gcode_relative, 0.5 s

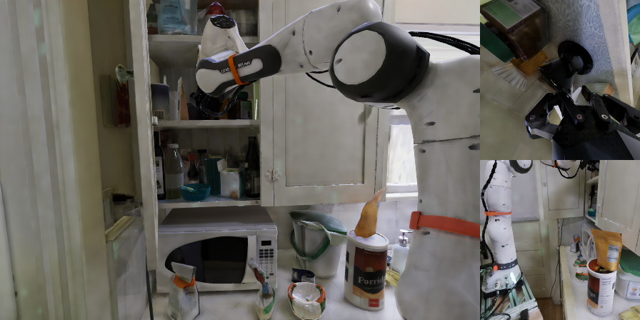R 780 69 727, 86 -15 -49, -21 76 -61, 47. Camera -80 413 598, 85 -51 -10, -52 -86 -1

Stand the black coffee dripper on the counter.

G91 G1 X-0.1 Y0.2 Z0.4 A-0.1 B-0.2 C-0.2 S0.0
